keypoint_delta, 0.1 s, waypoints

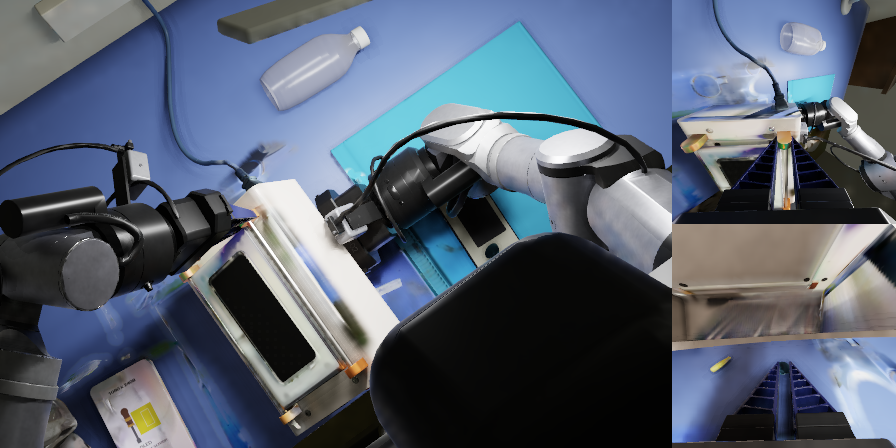R -60 1155 117, -80 27 -53, -55 0 83, 15. L -110 986 157, 54 78 33, 63 -63 45, 20. Camera 1162, 0 99 15, 100 0 0

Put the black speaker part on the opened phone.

R502501499490502516508502490 L501499501486514490511489508
